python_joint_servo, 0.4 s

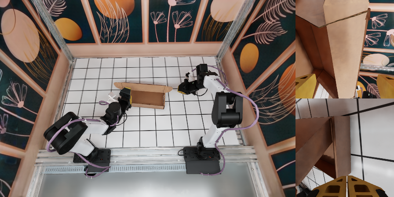R joints 1 100 69 -44 -39 15, 360 -204 114, 20 62 -76, -11 -76 -64, 0. L joints -42 83 18 59 -19 -94, 317 95 164, 92 -38 -13, 12 -3 99, 69. Camera -167 2 965, 49 -1 -87, -2 -100 0
right.servo_j([0.022, 1.746, 1.204, -0.771, -0.673, 0.257])
right.gripper.move(0.000)
left.servo_j([-0.727, 1.455, 0.308, 1.022, -0.339, -1.639])
left.gripper.move(0.069)

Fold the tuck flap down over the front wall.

right.servo_j([0.023, 1.747, 1.206, -0.770, -0.673, 0.256])
left.servo_j([-0.725, 1.446, 0.305, 1.023, -0.326, -1.638])
left.gripper.move(0.070)
